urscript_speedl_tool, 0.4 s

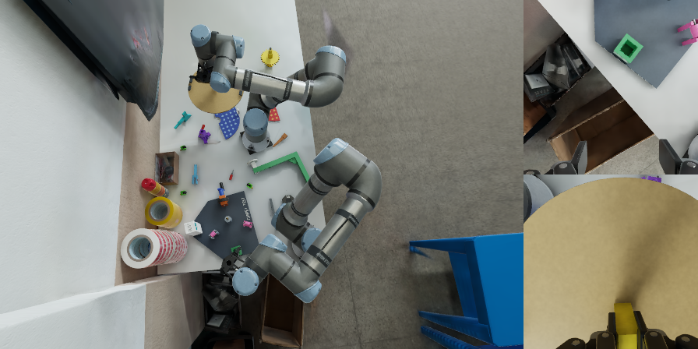R -221 1154 759, 0 100 0, -99 0 12, 19. L -48 1158 -83, 0 100 1, 58 -1 82, 66. Camera 1429, 0 96 26, 100 0 0

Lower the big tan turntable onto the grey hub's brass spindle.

speedl(in_tool([0.054, -0.004, -0.021, -0.01, 0.01, -0.17]), a=5) # right
rq_move(254) # right
speedl(in_tool([0.000, 0.000, 0.000, 0.00, 0.00, 0.00]), a=5) # left
rq_move(62) # left
